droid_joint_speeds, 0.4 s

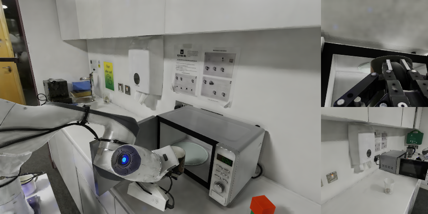R joints 61 -42 -104 -122 13 150 -85, 511 -394 109, 71 28 -65, -36 93 0, 18. Camera 107 -793 577, 63 71 -32, 75 -66 2

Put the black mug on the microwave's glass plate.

[0.33, 0.00, -0.13, 0.14, 0.00, 0.10, 0.12, 1.00]
